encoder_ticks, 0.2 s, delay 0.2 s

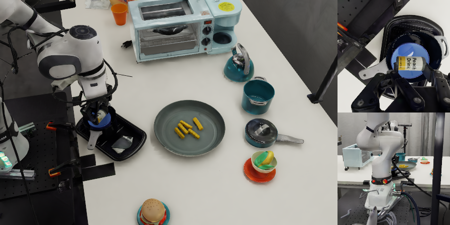R joints 9 -19 -12 -169 -8 151 46, 325 -5 100, 0 0 -100, 66 75 0, 52. Camera 363 -846 1031, 15 65 -75, 97 -23 0
2155,1833,1906,124,1960,3763,2574,52

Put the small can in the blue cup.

2155,1835,1905,127,1959,3763,2574,18
